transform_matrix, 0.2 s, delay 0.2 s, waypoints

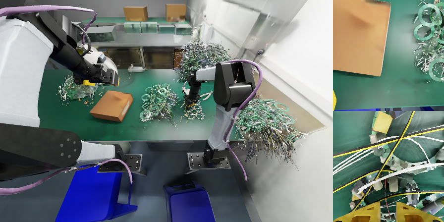R 361 -190 30, -1 0 -100, 34 -94 0, 9. L 271 264 297, 44 -3 -90, -4 -100 1, 93. Camera -85 -1 552, 61 -2 -80, -3 -100 1
right matrix: 0.940 0.340 -0.011 0.361 0.340 -0.941 0.001 -0.190 -0.010 -0.005 -1.000 0.030; gripper: 0.009
left matrix: 0.896 -0.037 0.443 0.271 -0.027 -0.999 -0.029 0.264 0.444 0.014 -0.896 0.297; gripper: 0.093

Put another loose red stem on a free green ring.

right matrix: 0.942 0.335 -0.012 0.359 0.335 -0.942 0.000 -0.193 -0.011 -0.004 -1.000 0.075
left matrix: 0.896 -0.038 0.443 0.270 -0.028 -0.999 -0.029 0.264 0.444 0.014 -0.896 0.297
